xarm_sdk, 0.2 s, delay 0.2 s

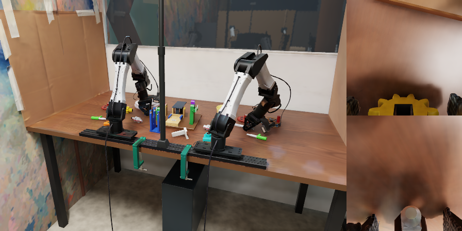R 353 -348 14, 14 46 -88, -93 35 3, 47. L 360 250 21, 6 -23 -97, -96 -27 1, 72. Camera -982 -405 575, 88 32 -36, 34 -94 0
right.set_servo_cartesian([352.7, -347.9, 14.2, 177.8, 28.5, -111.8])
right.set_gripper_position(426)
left.set_servo_cartesian([360.2, 250.1, 20.6, 179.6, -14.0, -74.1])
left.set_gripper_position(652)

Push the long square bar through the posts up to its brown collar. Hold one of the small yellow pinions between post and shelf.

right.set_servo_cartesian([351.5, -346.9, 12.3, 177.4, 28.1, -111.9])
right.set_gripper_position(155)
left.set_servo_cartesian([360.3, 249.4, 20.3, 179.6, -14.2, -74.1])
left.set_gripper_position(385)
